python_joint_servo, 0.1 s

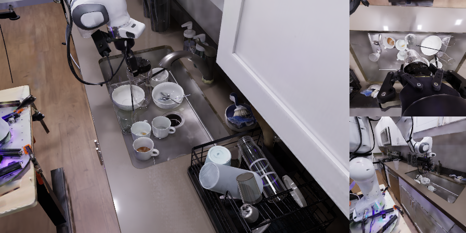R joints -1 8 -3 -125 1 141 -6, 588 -38 148, 13 1 -99, -3 100 0, 86. Camera 404 -938 805, 26 65 -72, 93 -38 0
arm.servo_j([-0.020, 0.138, -0.049, -2.178, 0.024, 2.464, -0.099])
arm.gripper.move(0.086)

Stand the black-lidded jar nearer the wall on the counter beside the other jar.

arm.servo_j([0.016, 0.038, -0.025, -2.266, -0.009, 2.475, -0.022])
arm.gripper.move(0.046)
